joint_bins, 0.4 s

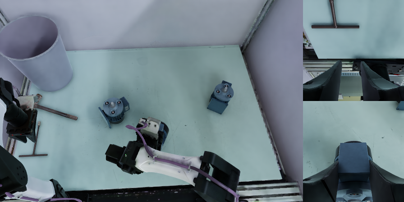R joints 70 110 79 -66 71 92, 254 -38 136, 89 -35 -31, -34 -94 7, 44. L joints 27 91 75 -76 -1 22, 204 431 133, -2 -1 -100, 10 -99 1, 30. Camera -41 -21 926, 47 0 -88, 4 -100 2

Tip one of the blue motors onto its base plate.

141 144 136 97 123 169 119 128 128 128 128 128 128 84
